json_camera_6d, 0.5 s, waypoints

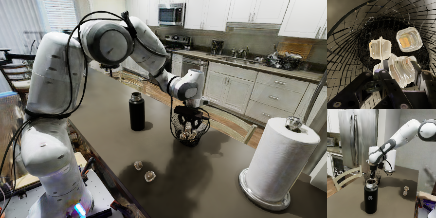R 142 122 907, -4 88 48, -89 -25 38, 38. Camera 594, 4 -87 -48
{"arm": {"position": [0.142, 0.122, 0.907], "rotation": [-0.450, 0.416, -0.790, -0.892, -0.247, 0.378], "gripper": 0.038}}

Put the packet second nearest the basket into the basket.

{"arm": {"position": [0.142, 0.122, 0.907], "rotation": [-0.452, 0.416, -0.789, -0.891, -0.247, 0.380], "gripper": 0.054}}
